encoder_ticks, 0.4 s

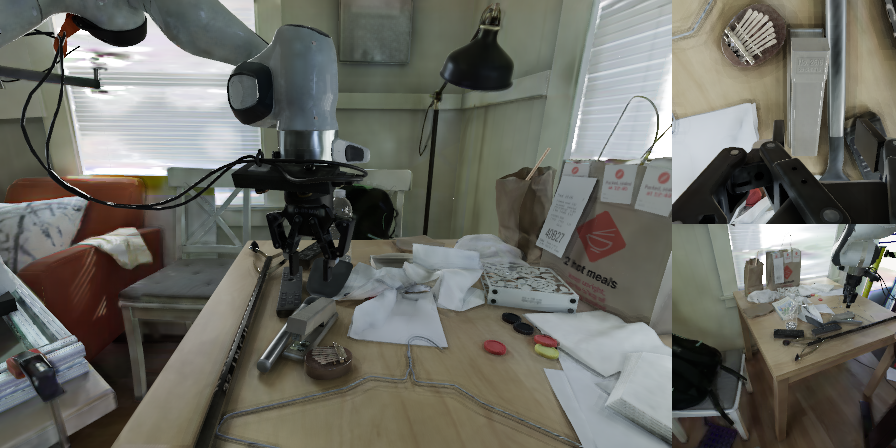R joints 20 52 -69 -127 68 127 -106, 398 345 115, 1 0 -100, -97 -26 -1, 56. Camera 712 -23 327, -56 78 -27, 81 59 1
2279,2644,1268,606,2816,3496,845,56

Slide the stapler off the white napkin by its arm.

2221,2686,1335,632,2869,3518,808,54
